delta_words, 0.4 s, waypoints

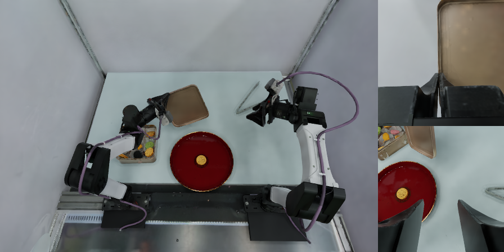R 236 683 465, -77 36 52, 59 11 80, 50. L -109 702 568, 78 -11 62, 38 87 -32, 2. Camera 959, -2 86 51, 100 2 0

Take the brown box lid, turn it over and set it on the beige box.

R left 70 up 19 away 17 tipaway 10 ccw 17 tipleft 8 close 1 L right 40 up 77 near 29 tipaway 19 cw 14 tipleft 9 close 2
